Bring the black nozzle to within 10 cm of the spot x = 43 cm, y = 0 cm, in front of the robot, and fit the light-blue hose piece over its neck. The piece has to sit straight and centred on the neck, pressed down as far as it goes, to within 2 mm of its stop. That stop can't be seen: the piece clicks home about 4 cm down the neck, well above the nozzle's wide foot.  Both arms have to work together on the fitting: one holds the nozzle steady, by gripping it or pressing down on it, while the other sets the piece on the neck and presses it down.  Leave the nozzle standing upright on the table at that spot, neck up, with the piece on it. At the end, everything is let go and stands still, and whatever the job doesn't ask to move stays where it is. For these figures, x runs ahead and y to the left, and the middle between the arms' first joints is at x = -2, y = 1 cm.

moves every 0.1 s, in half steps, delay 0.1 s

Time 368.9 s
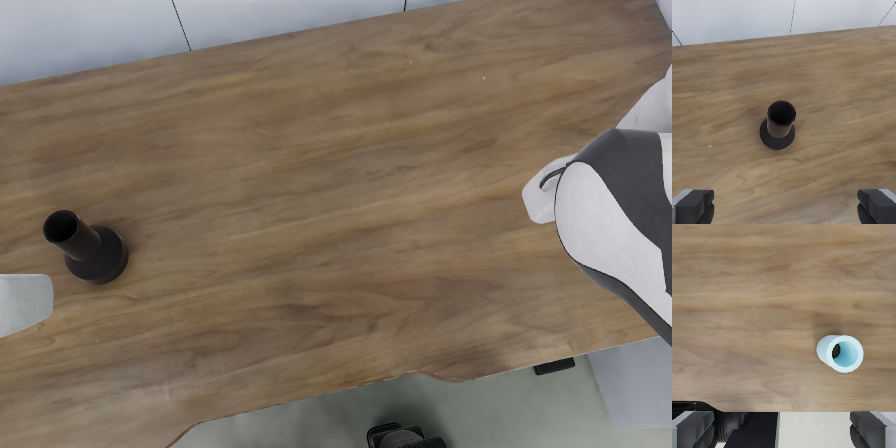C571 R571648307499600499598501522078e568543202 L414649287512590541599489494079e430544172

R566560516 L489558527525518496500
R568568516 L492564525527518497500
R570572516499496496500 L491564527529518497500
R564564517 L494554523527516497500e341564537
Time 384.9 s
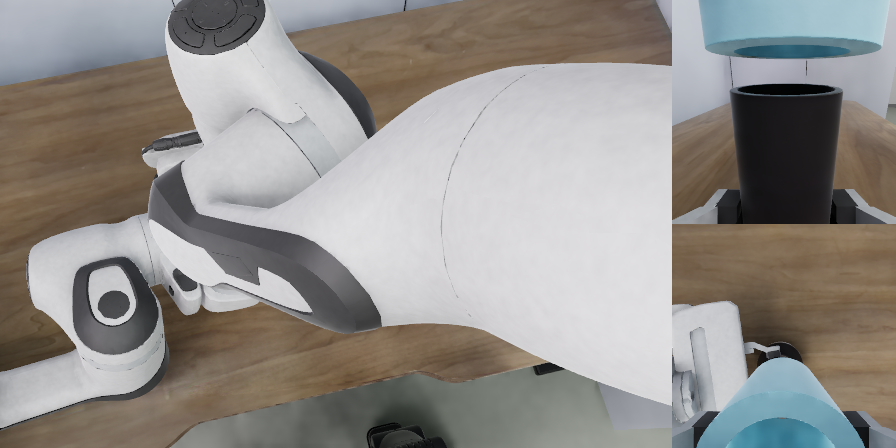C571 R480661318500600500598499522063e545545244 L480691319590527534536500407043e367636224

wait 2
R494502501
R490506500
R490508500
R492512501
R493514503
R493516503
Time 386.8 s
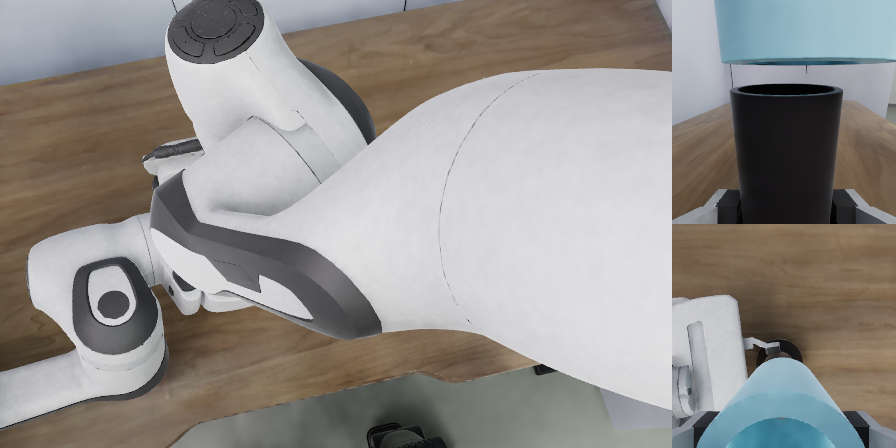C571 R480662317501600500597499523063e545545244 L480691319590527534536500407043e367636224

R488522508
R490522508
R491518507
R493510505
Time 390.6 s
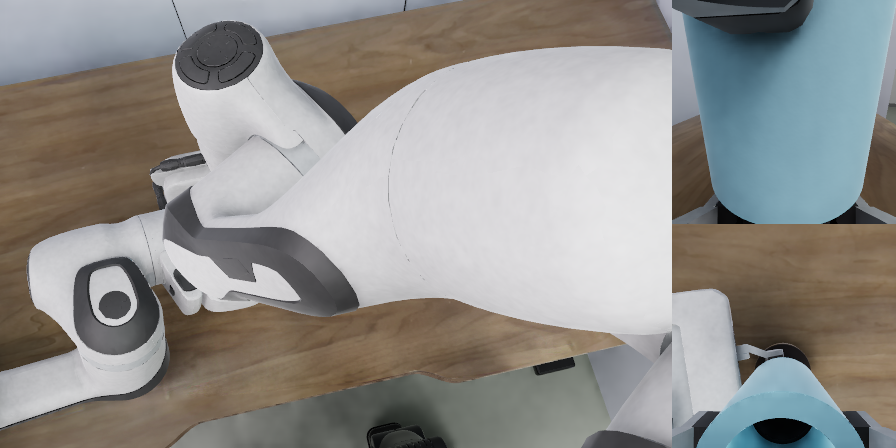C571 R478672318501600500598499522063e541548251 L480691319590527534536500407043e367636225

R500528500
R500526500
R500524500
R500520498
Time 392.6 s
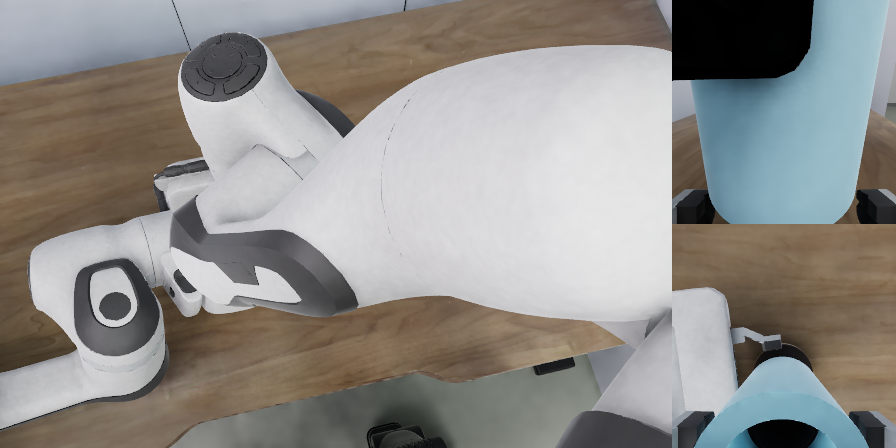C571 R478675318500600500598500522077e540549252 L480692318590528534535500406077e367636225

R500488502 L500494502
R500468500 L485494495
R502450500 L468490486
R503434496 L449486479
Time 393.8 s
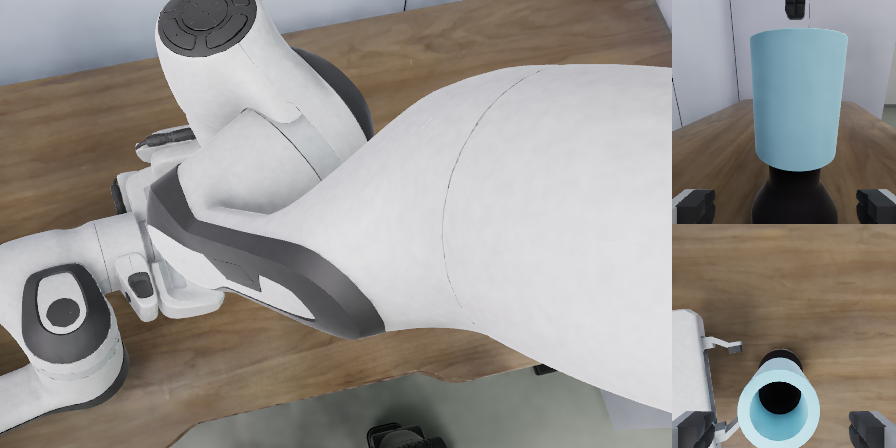C571 R479658320501600504598498521077e546545243 L468688316590527535536500407077e362633213

R498478489494498501500 L478488476
R498476489494498501500 L478488474
R498480487493496503500 L480488474
R498486487491496503500 L484488475
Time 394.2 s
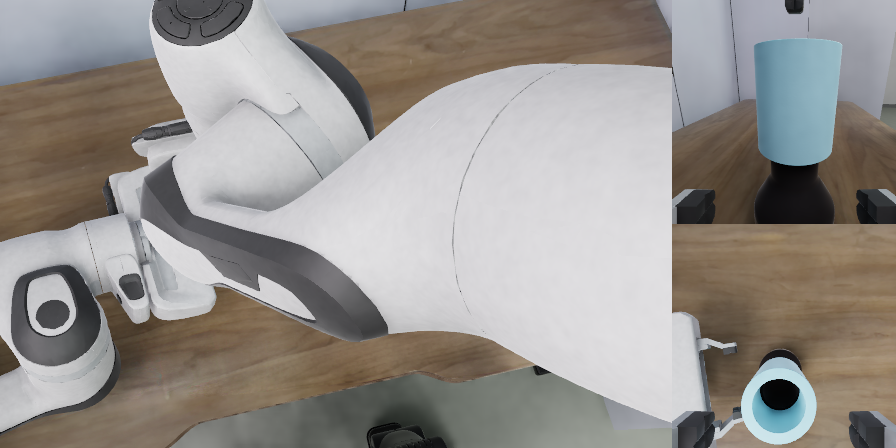C571 R479655320501600504598498521077e546544242 L465687315590527535536500407077e362632211

R498492487492496501500 L490490478
R498496487492496501500 L493492481
R498498489494496501500 L495492481
R498498489494496501500 L495492481
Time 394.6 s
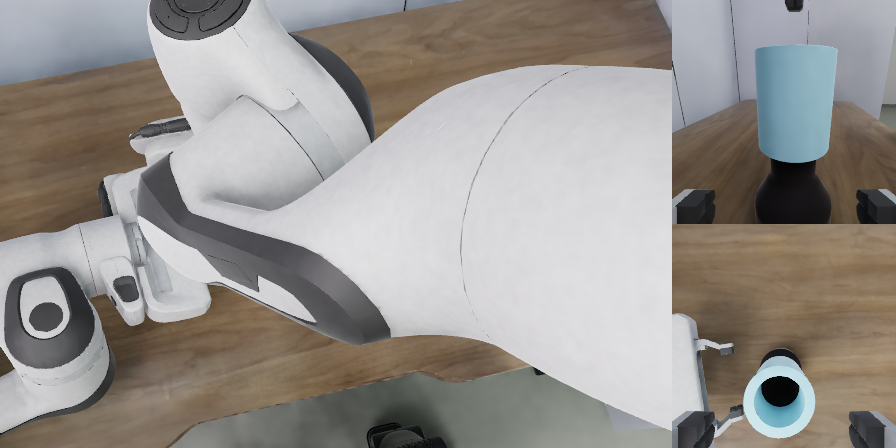C571 R479655319501600503598498521077e547544241 L464687315590527535536500407077e361631209

R499498492494496501500 L495494483
R501496496 L495494483
L494496487
L497498493
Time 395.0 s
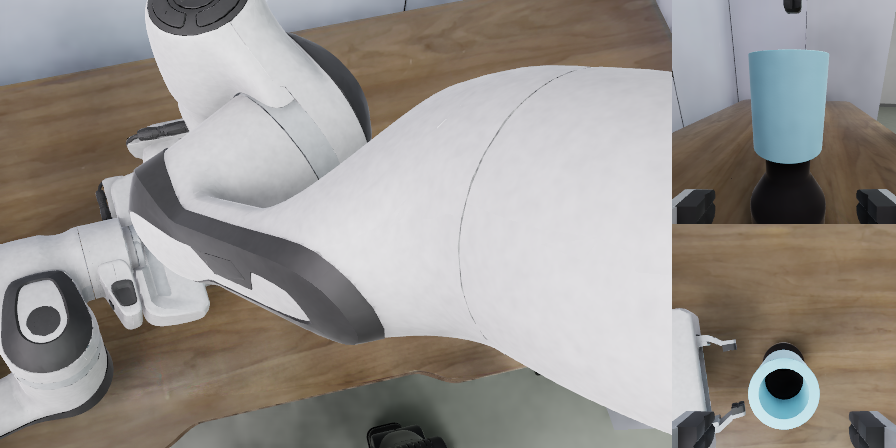C571 R478654318501600501597499522077e547544241 L464686313590527534535500407077e361630208

hold
hold
L503502505
L503502505
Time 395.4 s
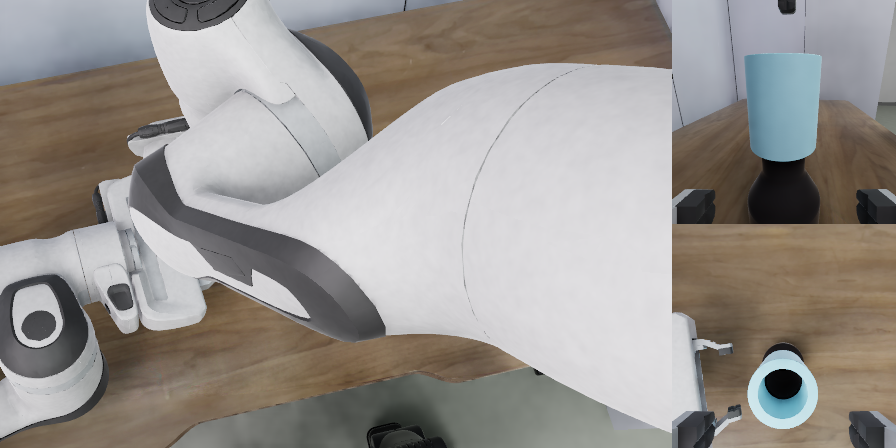C571 R478654319501600501597499522077e547544241 L464686312590528534535501406077e361629207

L503502505
L503502505
L503502505
L503502505
L503502505
L503502505
L503502505
L501502504
L499502504
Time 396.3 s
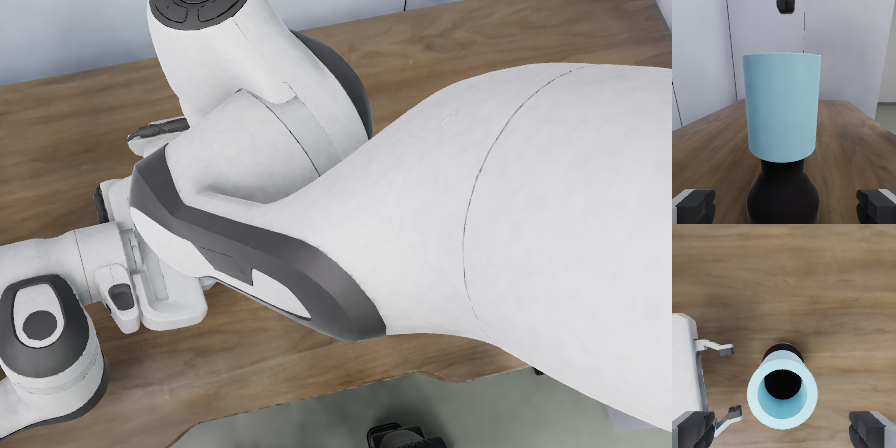C571 R478654319501600501597499522077e547544241 L464686312590528534535501406077e361629208

L499502504
L499500504
hold
hold
hold
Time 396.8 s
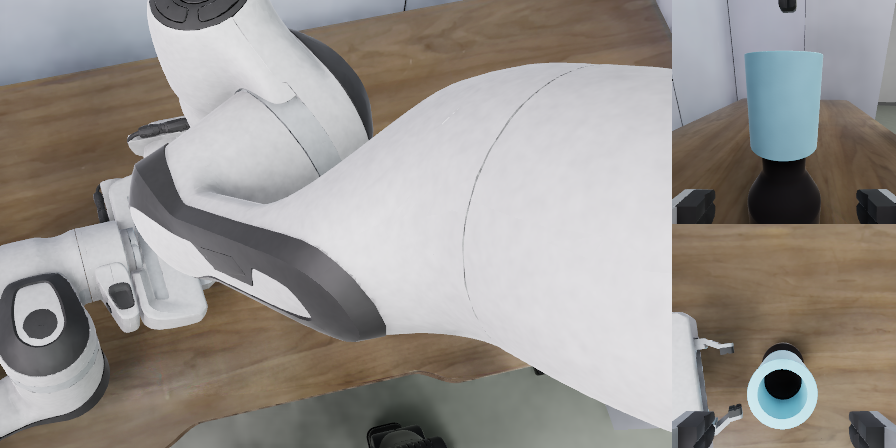C571 R478654319501600501597499522077e547544241 L464686312590528534535500406077e361629208

hold
hold
hold
hold
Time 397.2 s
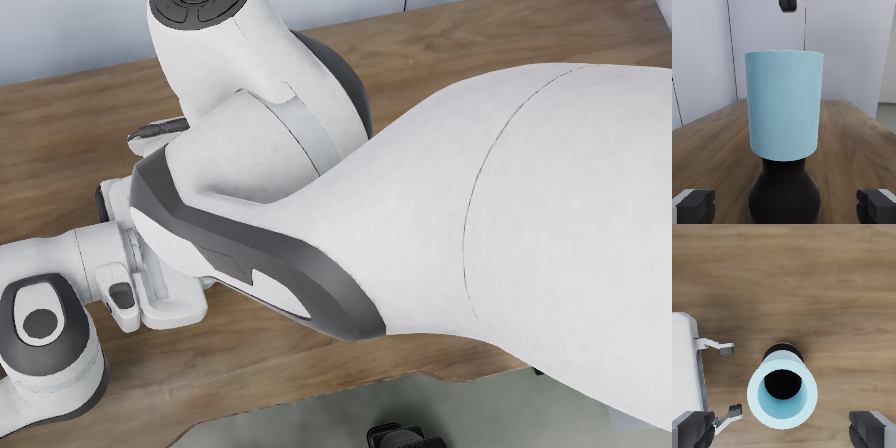C571 R478654319501600501597499522077e547544241 L464686312590528534535500406077e361629208

done
